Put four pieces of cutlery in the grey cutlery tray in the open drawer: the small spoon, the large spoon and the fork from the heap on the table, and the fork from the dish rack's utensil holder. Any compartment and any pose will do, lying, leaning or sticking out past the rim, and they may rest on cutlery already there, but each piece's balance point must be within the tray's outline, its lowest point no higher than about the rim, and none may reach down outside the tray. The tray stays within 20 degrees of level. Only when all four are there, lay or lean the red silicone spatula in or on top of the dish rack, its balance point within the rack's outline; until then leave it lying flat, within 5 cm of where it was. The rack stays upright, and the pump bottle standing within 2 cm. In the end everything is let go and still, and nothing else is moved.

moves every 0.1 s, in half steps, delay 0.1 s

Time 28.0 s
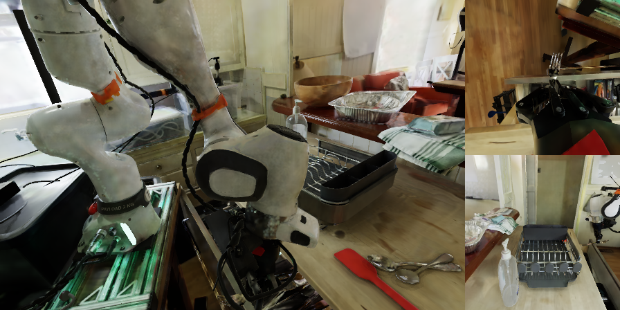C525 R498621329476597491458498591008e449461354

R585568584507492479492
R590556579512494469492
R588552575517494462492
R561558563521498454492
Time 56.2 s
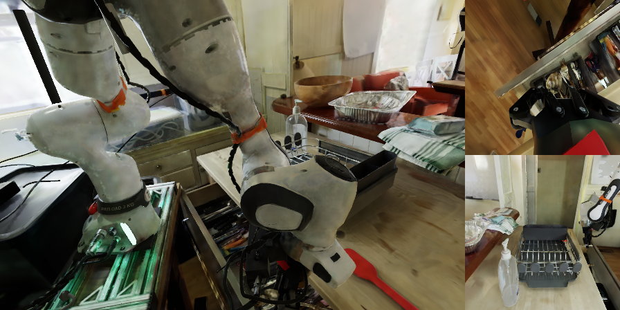C525 R512634332474597502509500600039e462474343

R500596520504436466490
R505606525505444470490
R511610529509450475490
R519598528508462481490
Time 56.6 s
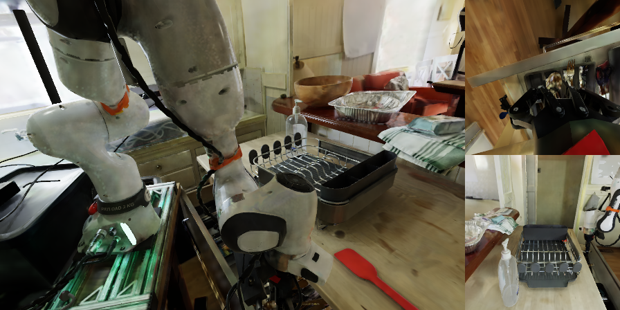C525 R511647334489599498480500598039e467481341

R528584523506472485490
R529556513501482490490
R527534507499488492490
R524516503499492494514
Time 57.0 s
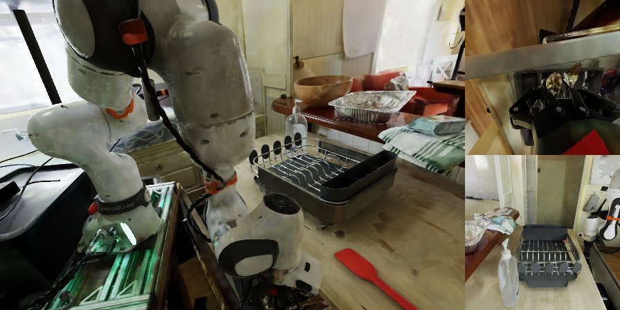C525 R512658337494600500469498595039e474490340

R520506502499494494511
R516502502501494494511
R512502501501496494505
R510504503
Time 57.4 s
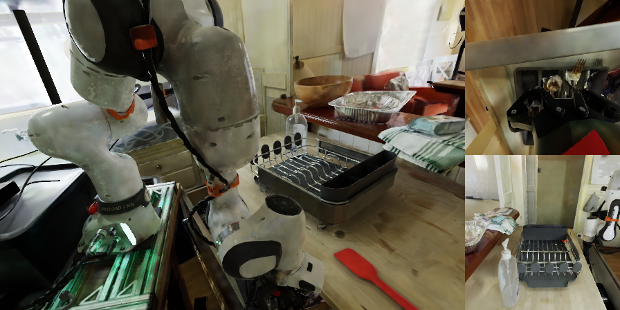C525 R513659337495600499466499594050e476491341

R506504503
R504504502
R502504502
hold
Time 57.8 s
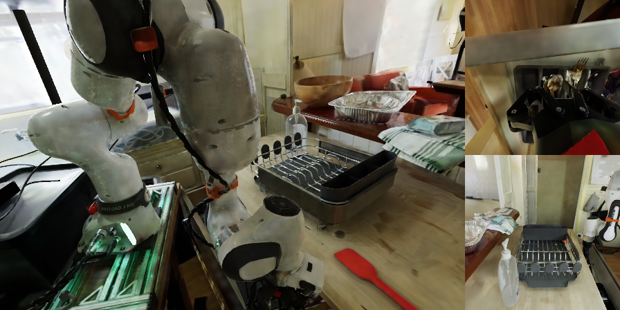C525 R514659337496600499465499594050e476492340

hold
hold
hold
hold
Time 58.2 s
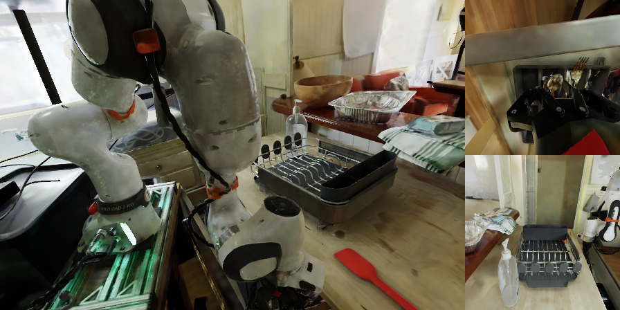C525 R514659337497600499466499594050e476492340

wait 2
R497458492500506498500
R496416483500514498500
R501372472502528496506
R498340466502540498506
R499324460502550502505
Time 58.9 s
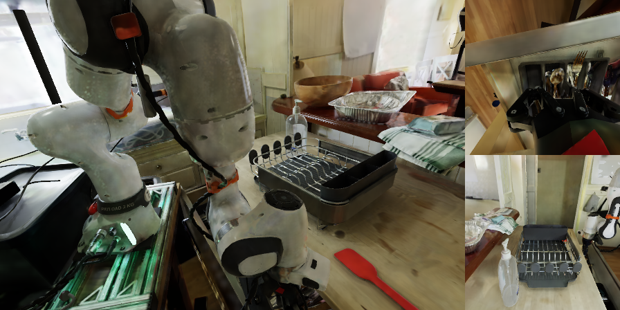C525 R518652335500600500475500597053e471486339

R500320462502554504500
R517336472503562506500
R532354482503568506500
R555388494503574508500
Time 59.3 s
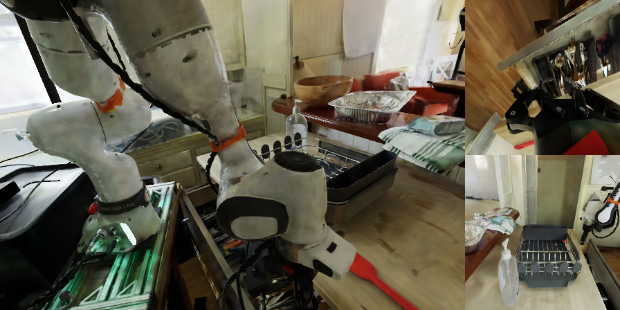C525 R525628327503600501505499600056e457472341

R576416501503578508500
R592448507505576507500
R601468512505574507500
R607488512505572507500
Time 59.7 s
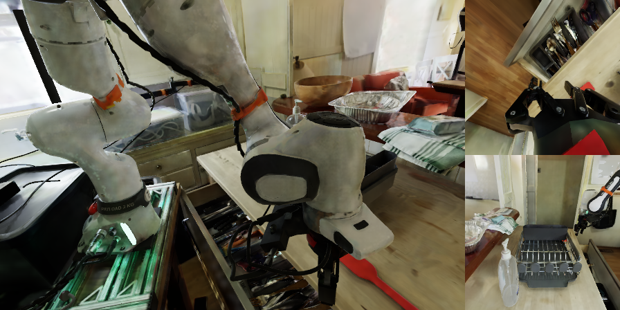C525 R538615325504600499543499590056e456468347

R613502511507572509500
R617512512507570509500
R619516512507570509500
R608518510507562509500
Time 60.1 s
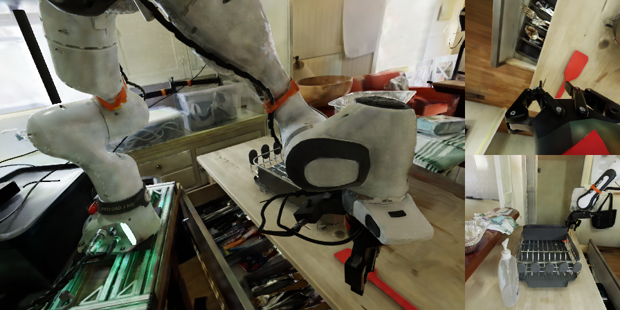C525 R556612326504600498572499569056e464472350

R595518511507554507500
R561516509507536507500
R531512508507522507500
R507508507507510509500
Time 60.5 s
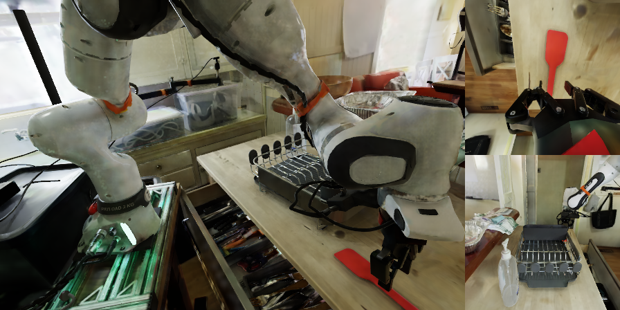C525 R570614327504600497587498549056e472480351

R495504507507506509500
R491500509507504509500
R490498513507502507500
R493498511507500507500
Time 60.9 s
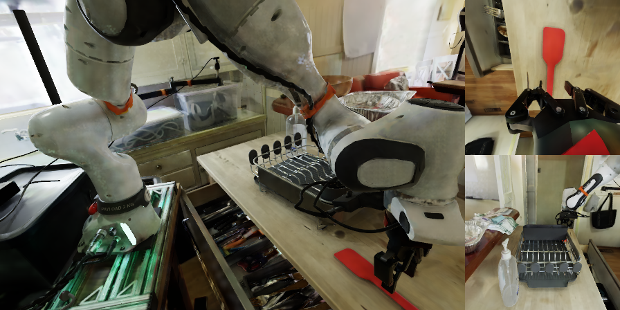C525 R571615326502600498589499546056e474482350

R495500509506498505500
R497500506
hold
hold
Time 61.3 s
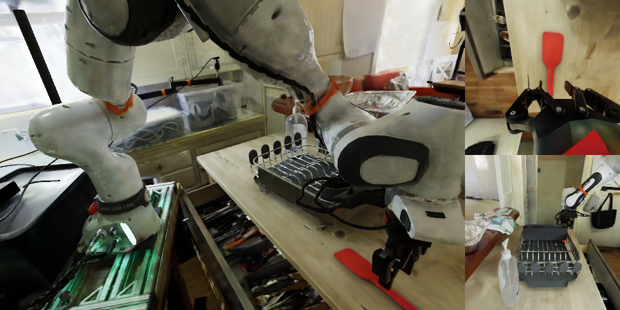C525 R570614327500600500589500545056e474482351

hold
hold
hold
hold
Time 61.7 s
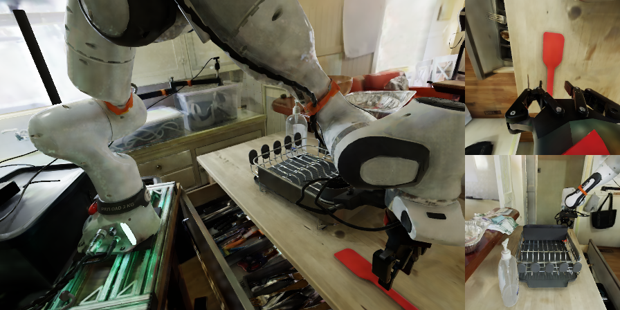C525 R570615328499600500589500546056e474482350

R500524498
R498548498500504498500
R498556498
R503554494
R509542493496502496500
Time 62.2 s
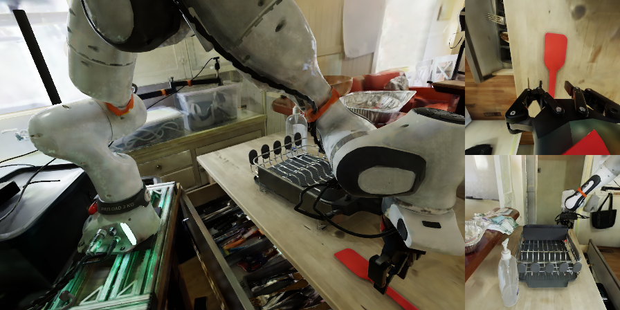C525 R568620328498600502589501546056e476484350

R511528491496502496500
R513516491495502493500
R513510491495502493500
R511506491495502493500
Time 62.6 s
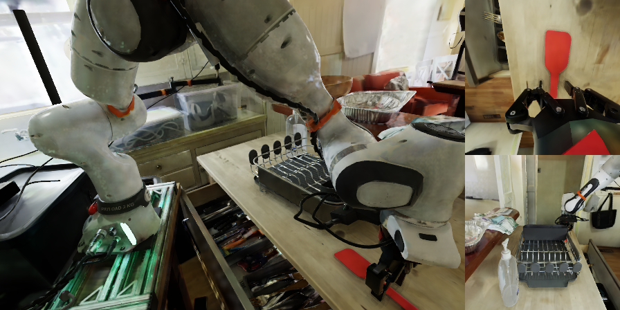C525 R568624328498600503589501546056e477487349

R509504491494502495500
R509504491494502495500
R509504491494502495500
R507504495494502495460
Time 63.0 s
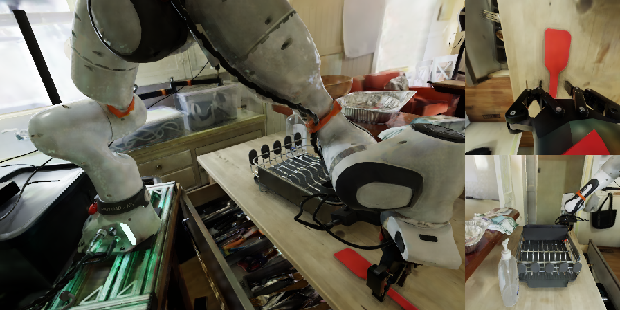C525 R569624328499600502589500546056e477487349

R504502496496502498460
R500502500498500500460
R498500500498500500460
R494496499498500500465
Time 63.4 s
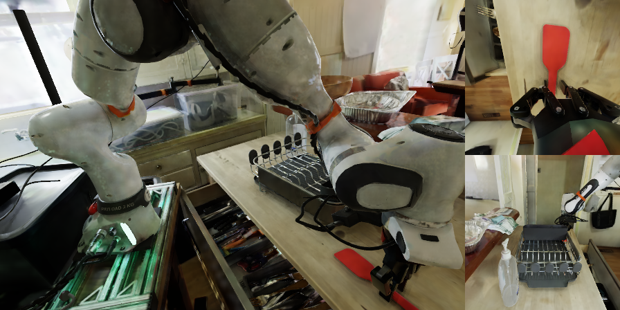C525 R570624327501600501589499545031e478487349

R492498501500500502472
R492498501500500502472
R492498501500500502472
R492498501
R492498501
R492498501
R492498501
R492458501
R492418501
R492380501
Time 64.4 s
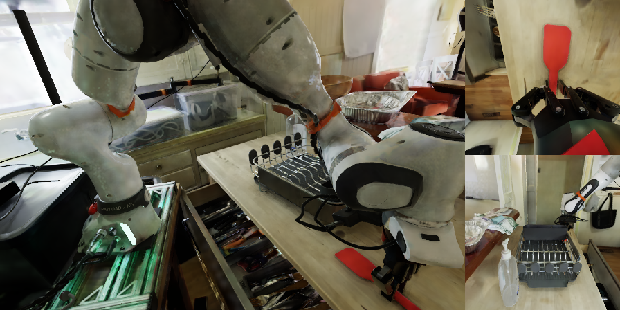C525 R571623327501600500589499545028e477486350

R489352505
R485382510
R482422516
R480464518506500501490
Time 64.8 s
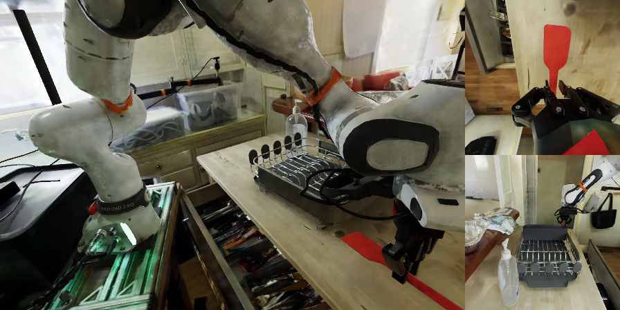C525 R572607325501600498589500545028e473479352

R482490516506500503490
R486496515508500501490
R491494511506500501490
R495490509
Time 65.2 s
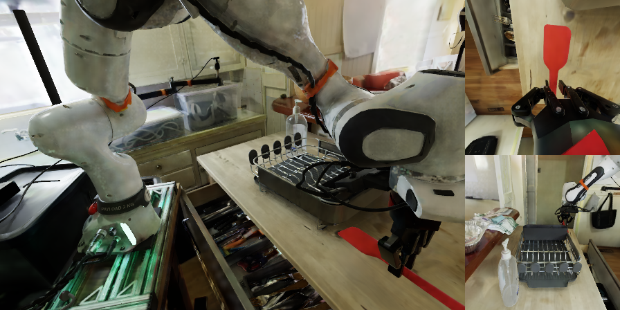C525 R570605326500600498589501545028e471477353

R495488506
R496490502
R496492500
R496498498
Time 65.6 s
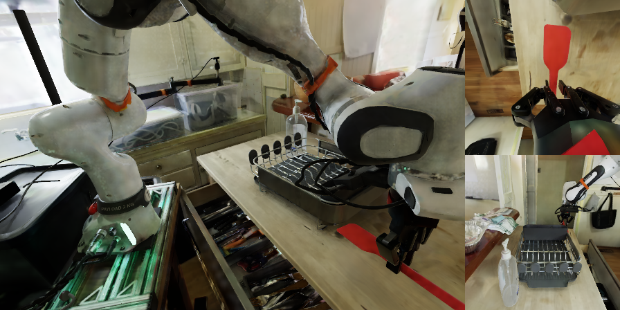C525 R570604327500600500589500545028e470476353

hold
hold
hold
hold
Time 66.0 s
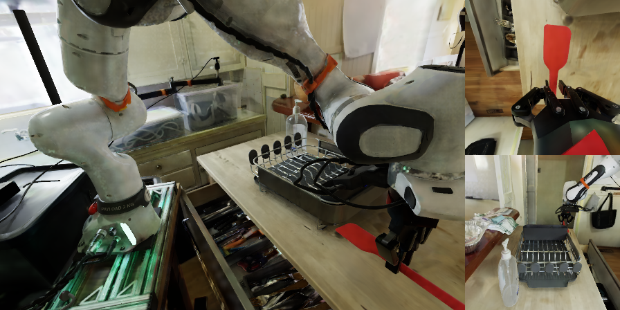C525 R569604327500600500589500545028e470476353

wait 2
R527466489502488500490
R553430480504474502490
R568390500506458503490
R574364525506448501490
R550376574504444500490
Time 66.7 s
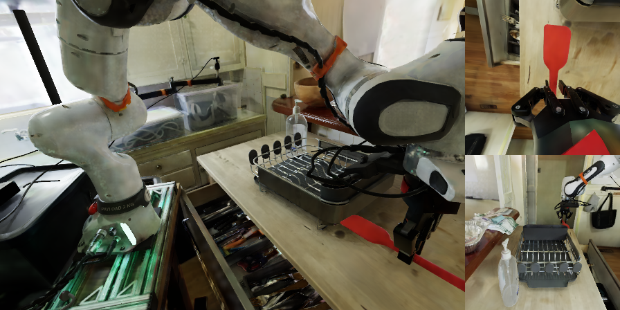C525 R574594327498600502582500558028e470475353

R523396613502444500490
R494426642498450498490
R472448656496454498490
R453468662494458497490
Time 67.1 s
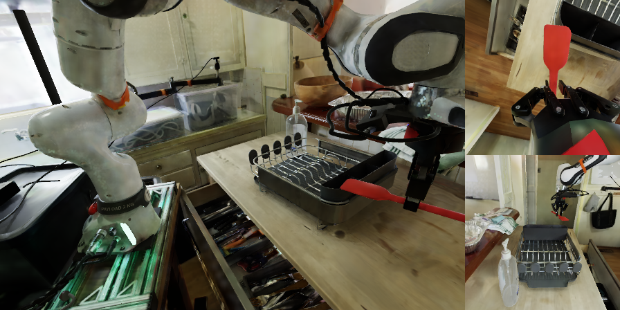C525 R579577347499600504560498580028e466470359

R443478661493460495490
R442484656493464493490
R442490652493466489490
R444496651495468487490
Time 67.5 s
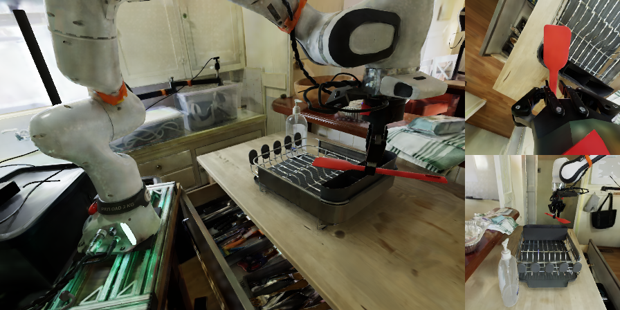C525 R571574371497600502545500589028e461464367

R446502651495470487490
R448512651495472487490
R452518654497474488490
R458536650497480490490
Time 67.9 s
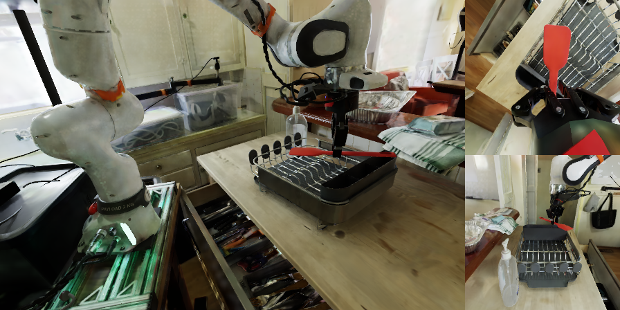C525 R563575396499600500528500596028e455460375

R463550647499486490490
R480578622499496494490
R496602602498504496490
R512612572500510496490
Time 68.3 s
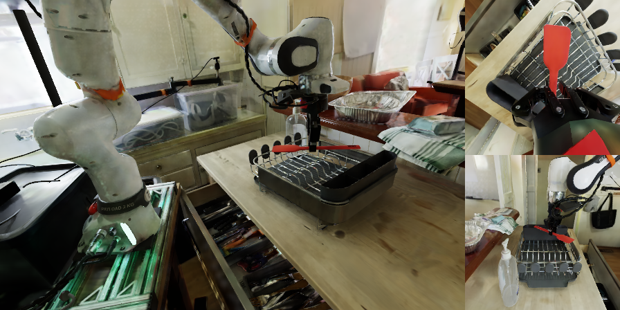C525 R554582418500600500519500598028e455460380

R524616553500514498490
R528598533500516498490
R533578526500514496490
R536548520501512494490
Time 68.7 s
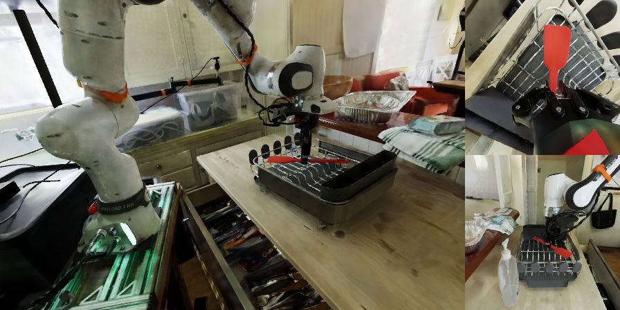C525 R551597425497600500524501597028e463465381

R537526514501508492490
R535512512499506492522
R533506510499504492522
R531506510499504492522
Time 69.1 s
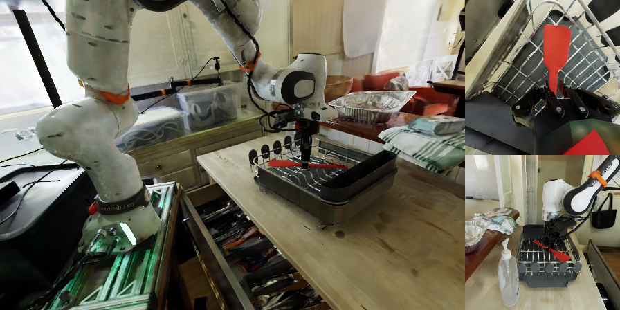C525 R552601426496600501526500596031e467467381

R527508509499504492515
R523510509499502494506
R515510506
R510508503
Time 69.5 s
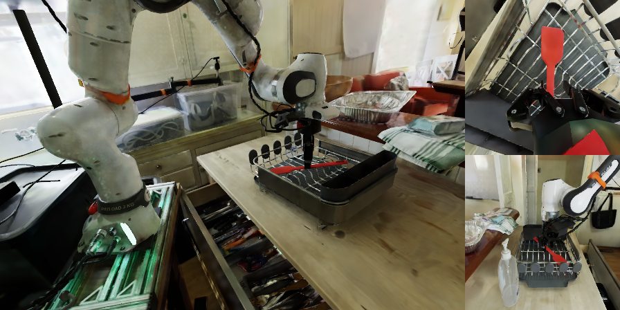C525 R555601427499600500527500596050e468468382

R504502500
hold
hold
R498496498
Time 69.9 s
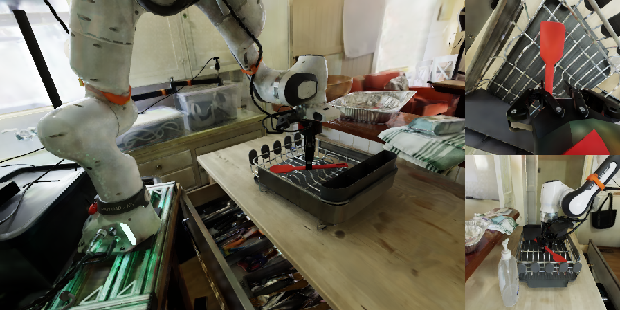C525 R556602427500600500528500596050e469469382

R498498498
R496498498
R496498498
R496498498
R496498498
R496498498
R496498498
R496498498
R496498498
R496498498
R496498498
R496498498
R496498498
R496498498
R496468498
R498440498
R496394500
R490358499
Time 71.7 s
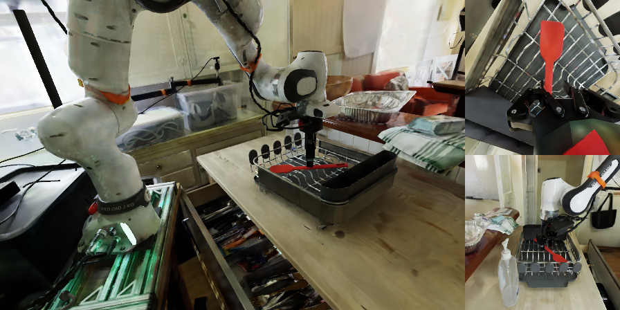C525 R557598427502600500528500596050e466467382

R488334501
R488322501
R490372503501500506500
R491426505503500506500
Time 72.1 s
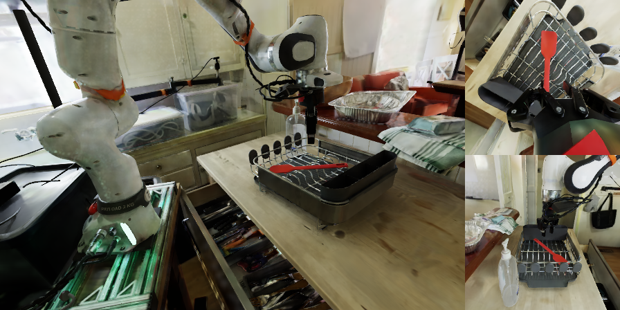C525 R557575426503600499528500596050e455460383

R491476507505500507500
R495502507505498509500
R495508507505498509500
R497508508505498509500
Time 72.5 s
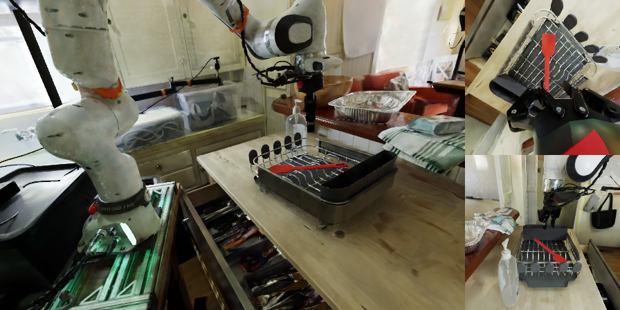C525 R556568426504600498528501596050e451457384

R499506510505500507500
R503502508506500505500
R505498509
R506496505
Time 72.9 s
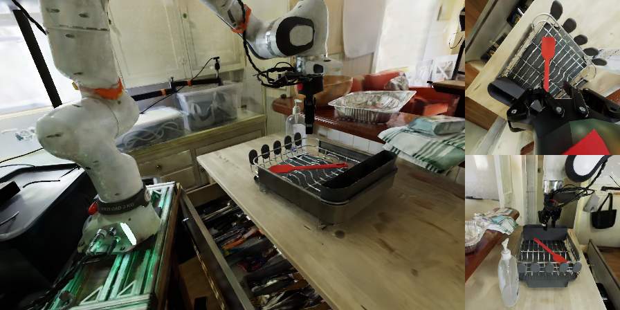C525 R555569427501600500528500596050e451458384

R504496502
hold
hold
hold
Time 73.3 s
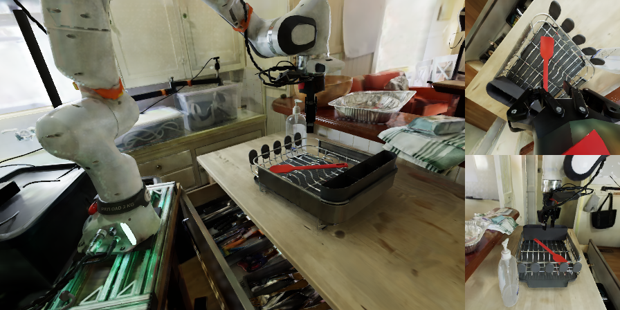C525 R556569427500600501528499596050e452458383

hold
hold
hold
hold
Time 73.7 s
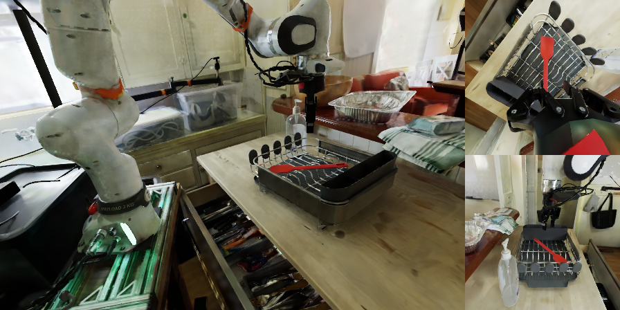C525 R556569427500600501528499596050e452458383

hold
hold
hold
hold
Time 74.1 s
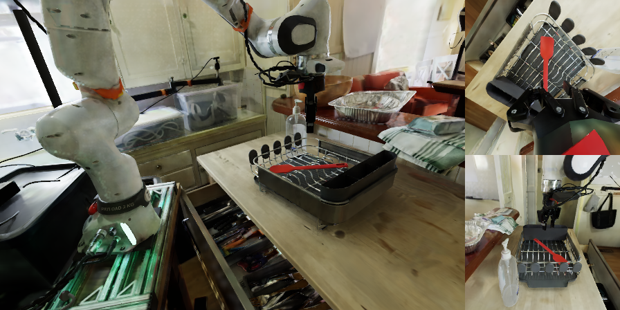C525 R556569427500600501528499596050e452458383

hold
hold
hold
hold
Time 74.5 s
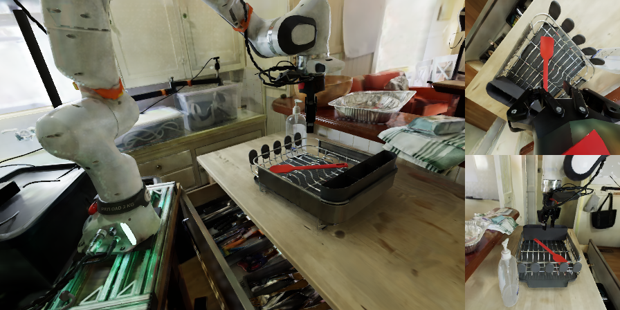C525 R556569427500600501528499596050e452458383

done
